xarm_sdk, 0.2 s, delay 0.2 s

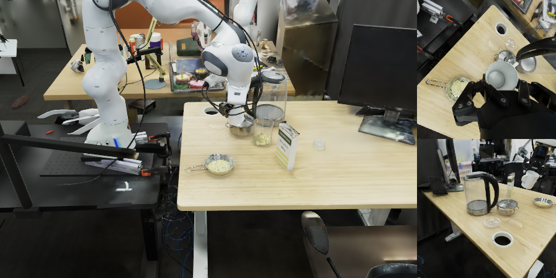R 490 -39 190, -2 47 -88, 79 56 27, 72. Camera 371 -1252 899, 1 82 -57, 100 -2 0
arm.set_servo_cartesian([489.6, -38.6, 189.9, 162.7, -22.1, 131.9])
arm.set_gripper_position(693)

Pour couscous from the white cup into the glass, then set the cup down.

arm.set_servo_cartesian([501.4, -59.8, 123.5, 176.5, -32.8, 114.8])
arm.set_gripper_position(309)
